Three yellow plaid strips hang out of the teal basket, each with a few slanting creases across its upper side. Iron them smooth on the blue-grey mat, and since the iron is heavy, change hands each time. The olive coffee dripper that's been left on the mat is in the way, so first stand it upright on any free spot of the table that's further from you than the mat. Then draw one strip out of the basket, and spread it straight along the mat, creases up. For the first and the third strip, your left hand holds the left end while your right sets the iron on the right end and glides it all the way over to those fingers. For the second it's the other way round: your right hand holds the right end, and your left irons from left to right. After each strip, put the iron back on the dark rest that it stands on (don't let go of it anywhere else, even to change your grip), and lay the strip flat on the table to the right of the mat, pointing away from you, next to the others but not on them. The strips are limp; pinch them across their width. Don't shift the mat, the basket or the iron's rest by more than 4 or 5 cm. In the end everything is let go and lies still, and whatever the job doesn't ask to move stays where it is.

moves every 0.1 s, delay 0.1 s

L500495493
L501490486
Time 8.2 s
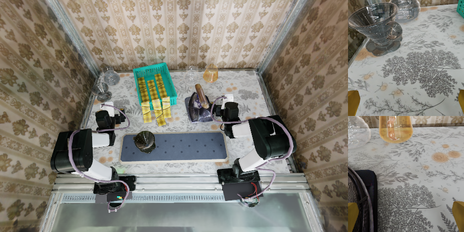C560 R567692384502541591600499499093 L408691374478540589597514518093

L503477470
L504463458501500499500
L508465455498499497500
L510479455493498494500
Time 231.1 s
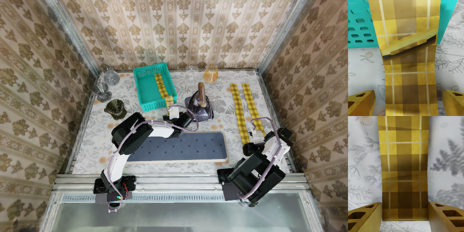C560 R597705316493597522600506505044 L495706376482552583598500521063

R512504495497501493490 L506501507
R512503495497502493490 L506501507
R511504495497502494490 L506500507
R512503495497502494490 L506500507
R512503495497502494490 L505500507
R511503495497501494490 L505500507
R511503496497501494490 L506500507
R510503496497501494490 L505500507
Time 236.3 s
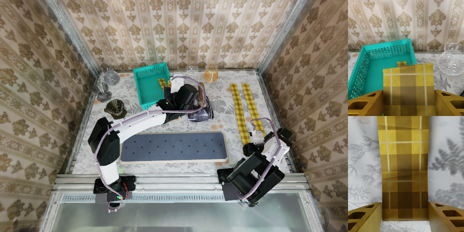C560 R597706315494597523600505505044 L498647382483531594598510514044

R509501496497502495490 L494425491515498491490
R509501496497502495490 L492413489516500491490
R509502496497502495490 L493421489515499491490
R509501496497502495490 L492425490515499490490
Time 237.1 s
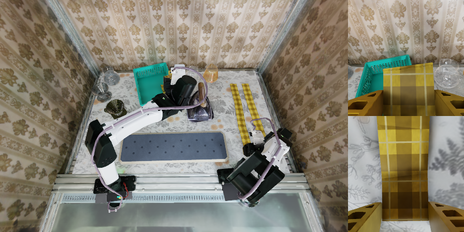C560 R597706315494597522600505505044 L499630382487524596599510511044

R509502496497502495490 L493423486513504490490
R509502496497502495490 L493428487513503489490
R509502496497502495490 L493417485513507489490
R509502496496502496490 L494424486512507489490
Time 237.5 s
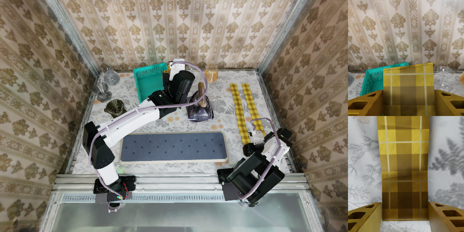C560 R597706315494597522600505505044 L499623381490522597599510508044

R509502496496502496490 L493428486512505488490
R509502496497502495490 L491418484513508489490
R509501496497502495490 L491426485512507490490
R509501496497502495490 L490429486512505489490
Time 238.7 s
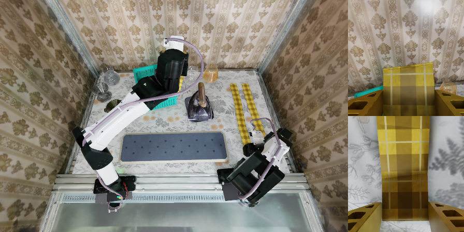C560 R597706315494597522600505505044 L502598379510516598599506489044

R509502496497502495490 L488424485512509491490
R509501496497502495490 L490431486512509491490
R509501496497502495490 L495446488509509495490
R509502496497502495490 L496452490508508496490
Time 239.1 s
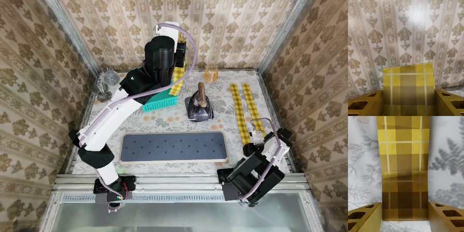C560 R597706315494597522600505505044 L501583377519510598598502481044

R509501496497502495490 L494454490508506495490
R509501496497502495490 L492462490508504495490
R509502496497502495490 L491466490508503495490
R509502496497502496490 L491469491508502495490
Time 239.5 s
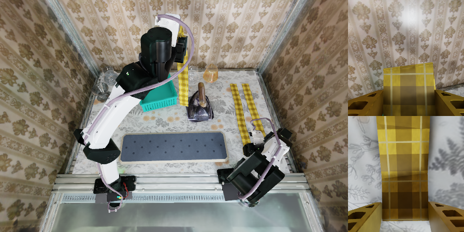C560 R597706315494597522600505505044 L502580377524511597597503476044

R509502496497502496490 L490467491508501494490
R509501496497502495490 L490466491509501493490
R509501496497502495490 L490465491509500492490
R509501496497502495490 L490466492509500492490
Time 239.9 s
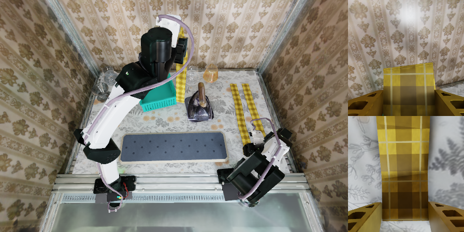C560 R597706315494597522600505505044 L502580377524512596597505475044

R509502496497502495490 L490466492508500492490
R509501496497502495490 L490470492508500492490
R509502496497502495490 L492477494506500493490
R509502496497502496490 L496490497503500497490
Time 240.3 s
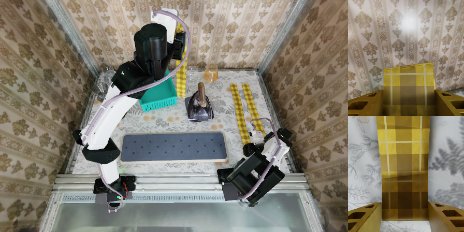C560 R597706315494597522600505505044 L500572375525503597597500475044

R509502496497502496490 L499498499
R509501496497502495490 L501503500
R509501496497502495490 L501505500
R509501496497502495490 L501505500
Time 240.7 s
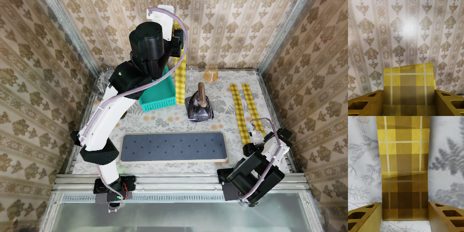C560 R597706315494597522600505505044 L500571375525502597597499475044

R509502496497502496490 L500503500
R509501496497502495490
R509501496497502495490 L499499499
R509501496497502495490 L499499499
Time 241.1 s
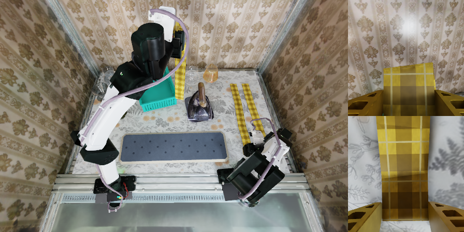C560 R597706315494597522600505505044 L500572375525503597597500475044

R509501496497502496490 L499499499
R509501496497502496490 L499499499
R509501496497502495490
R509501496497502495490
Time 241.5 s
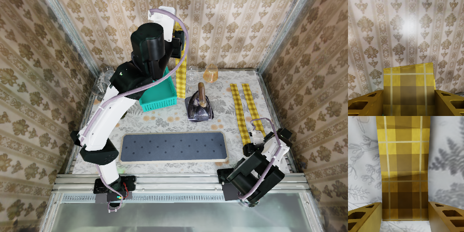C560 R597706315494597522600505505044 L500572375525502597597500475044

R509501496497502495490
R509501496497502496490
R508501496497502496490
R508501496497502496490
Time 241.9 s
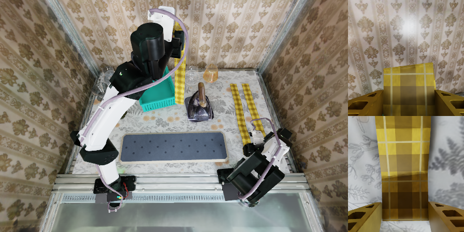C560 R597706315494597522600505505044 L500572375525502597597500475044

R509501496497502495490
R508501496497502496490
R508501496497502496490
R508501496497502496490
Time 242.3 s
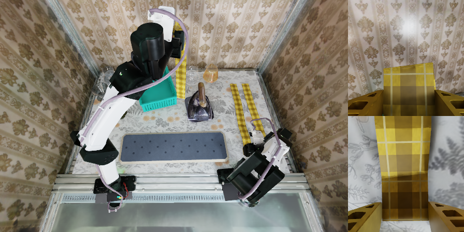C560 R598706315494597522600505505044 L500572375525502597597500475044

R508501497497502496490
R508501497497502496490
R508501497497502496490
R508500497498502495490
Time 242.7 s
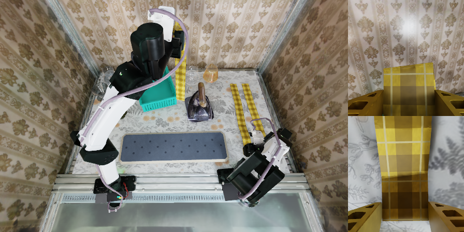C560 R598706315494597522600504505044 L500572375525502597597500475044

R508500497498502496490
R508501497497502496490
R507501496497502496490
R508501497497502496490
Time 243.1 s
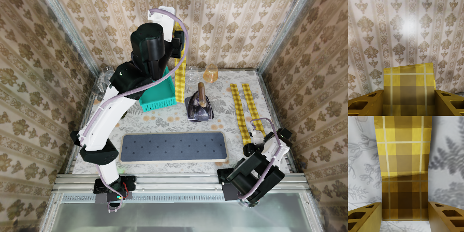C560 R598706315495597522600504505044 L500572375525503597597500475044

R508501497497502496490
R507501497497502496490
R508500497498502496490
R508500497498502496490
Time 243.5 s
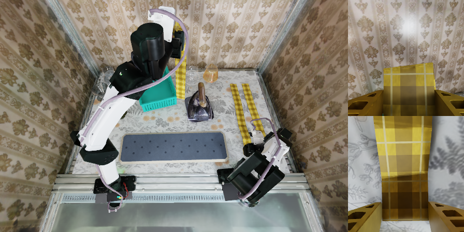C560 R598706315495597522600504505044 L500572375525503597597500475044

R507501497497502496490
R507501497498502496490
R507501497498502497490
R507501497497502497490
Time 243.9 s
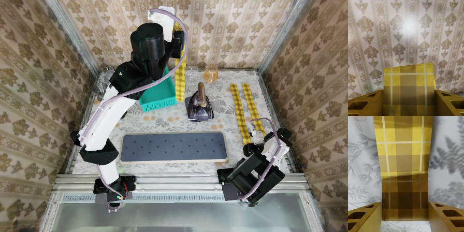C560 R598706315495597522600504505044 L500572375525503597597500475044

R507501497497502497490
R507500497498502496490
R507500497498502496490
R507500497498502496490
R506501497497502497490
R506501497498502497490
R506501497498502497490
R506501497498502497490
R506501497498502497490
R506501497498502497490
R506501497498502497490
R506501497498502497490
R506501497498502497490
R506501497498502497490
R506501497498502497490
R506501497498502497490
R506501497498502497490
R506501497498502497490
R506501497498502497518
R506501497498502497518
R506501497498502497516
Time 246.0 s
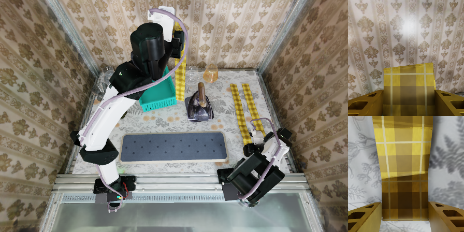C560 R600707313499598518600500504059 L500572375525503597597500475044

R502497503
R499497506503499502500
R498497506503499502500
R498496507503499502500
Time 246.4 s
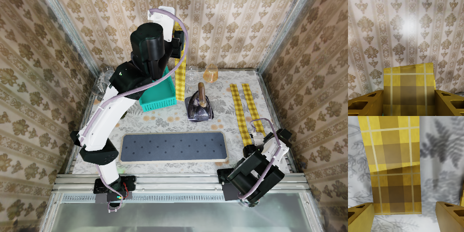C560 R600707312501599516600499502060 L500572375525503597597500475044

R498496507504499501500
R498496507503499501500
R499496506503499501500
R500497504
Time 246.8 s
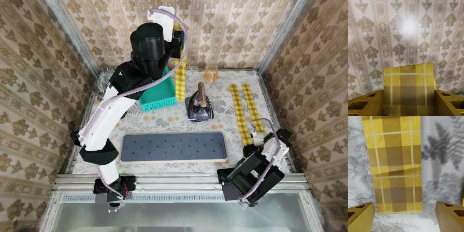C560 R600707313499598518600500502060 L500572375525503597597500475044

R501497503
R501498502
hold
hold
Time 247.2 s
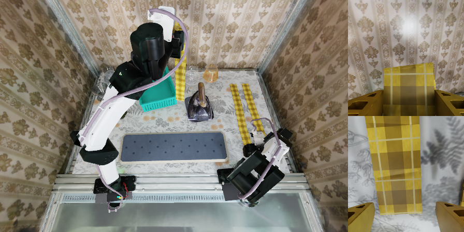C560 R600706314499598520600500503060 L500572375525503597597500475044

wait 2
R500490500 L502500498500501500490
R501481500 L504500497500502500490
R505469499499501500500 L507500493500504500490
R507463496498503502500 L510500490500506499490
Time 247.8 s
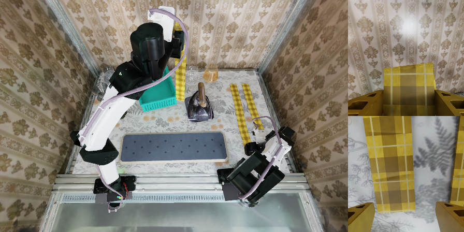C560 R603701316501598521600498503060 L500572375526503597597500474044

R508461494497504503500 L512501489500507500490
R511466493496505504510 L517503486500509500490
R513471493496506505510 L524505484500511500490
R517474493496507506505 L528507483500512500490
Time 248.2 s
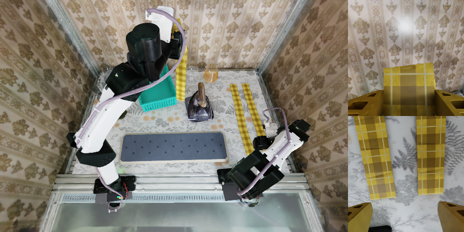C560 R610687318505597523600496496069 L501571371532503595595500468044

R510483494496505505500 L523504488500510499490
R507486495497503504500 L528502482501513499490
R504488494497503505500 L533501476501517498490
R503491494497503504500 L531501476501516498490
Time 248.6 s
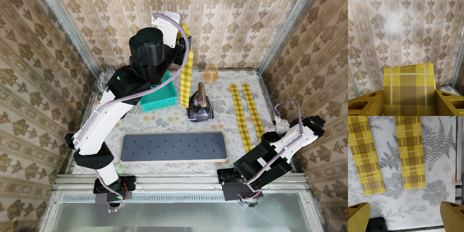C560 R616681318504598521600497490069 L508573367542504591591500458044

R500495494498502504500 L535500473502518498490
R494501494498500504500 L537500472502519497490
R493502494498500504500 L537501473502518498490
R493502495498500503500 L540502472502520498490
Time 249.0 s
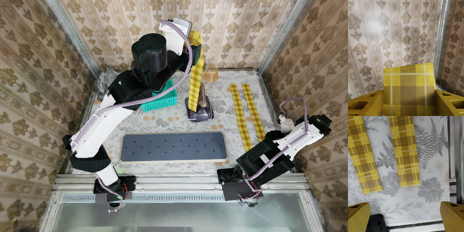C560 R618679318504598521599498489069 L517573359557504582582499443044

R494502495498500503500 L542503471502521498490
R494502495498500503500 L540504473502519498490
R495501496498500502500 L543505473502520498490
R497501497 L546507473502521498490
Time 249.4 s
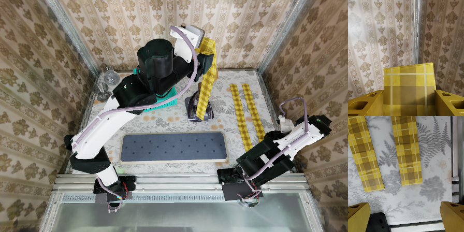C560 R617679317503598520599500489069 L526573351571503570570499429044

R498501498 L546510477501520498490
L552516479501520500490
L559523482500521501490
L562527483500521501490
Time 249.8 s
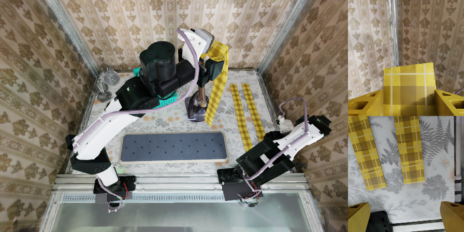C560 R616680317502598519599500489069 L535573343583500556556498417044

L562525483501521501490
L558519481501521499490
L557514480502521497490
L544512485502515498490
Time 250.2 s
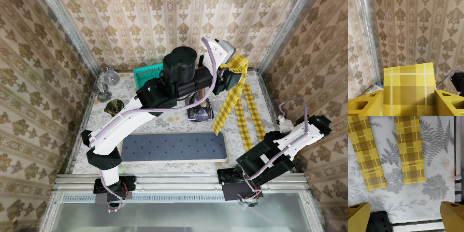C560 R616680317502598519599500489069 L550579339592502539539498408044

L544517486501515499490
L546522486501516499490
L551526485501517500490
L553538485500518502490
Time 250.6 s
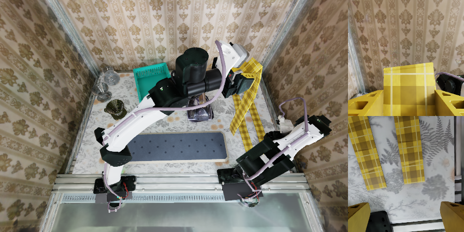C560 R616680317502598519599500489069 L559581336596500526526498404044

L551545484500518504490
L542544486500515504490
L532544487500513505490
L524546487501513505490
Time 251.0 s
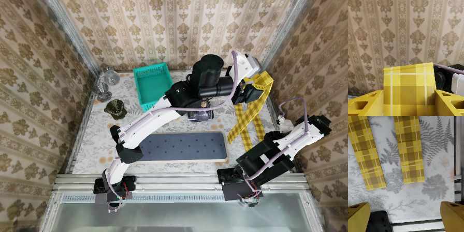C560 R616680316502598519599500489069 L569592333599504513513498401044

L520542489501510505490
L507541490501508507490
L492528490502506505490
L486523490503505504490
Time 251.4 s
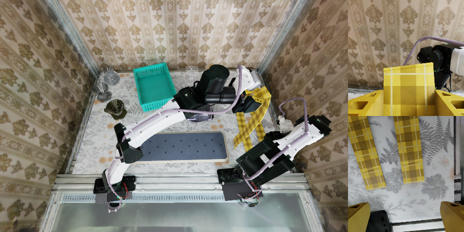C560 R616680316502598519599500489069 L572609331599516504505495400044

L480520491503504504490
L475518496504503504490
L470522498503502506490
L479514499503501504490
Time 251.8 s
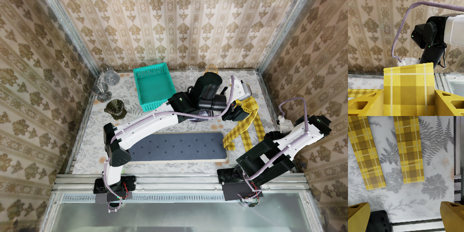C560 R616680316502598519599500489069 L564618329597525502503496400044

L478516498503502505490
L474522496502502508490
L466532496501502511490
L472527497500501510490
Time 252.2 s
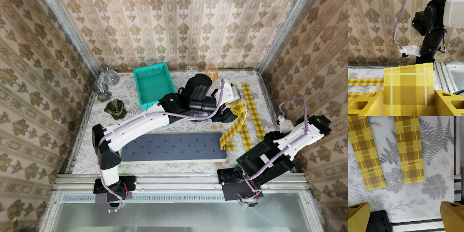C560 R616680316502598519599500489069 L556622329595531502503498400044

L472529496500502510490
L471533495499502512490
L464540495499502514490
L471533496499502512490
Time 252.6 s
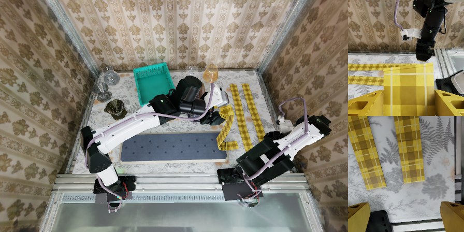C560 R616680316502598519599500489069 L546628329592539503503499400044

L470533494499502512490
L469535493499503512490
L463541493498503514490
L470534494498502512490
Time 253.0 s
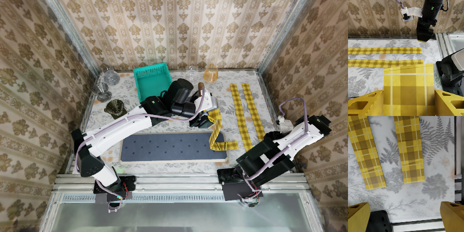C560 R616680316502598519599500489069 L536635329588548503504500400044

L470534494498502511490
L468536492498503511490
L462541493497502513490
L470534493497502511490
